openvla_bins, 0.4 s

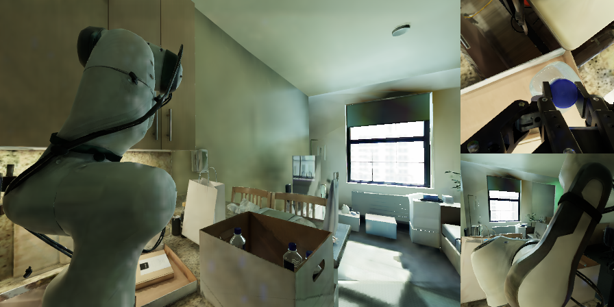R -374 369 634, 11 93 -34, -96 1 -28, 30. Camera 541, -1 -100 1

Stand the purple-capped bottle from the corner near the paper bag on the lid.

128 128 128 128 128 128 1
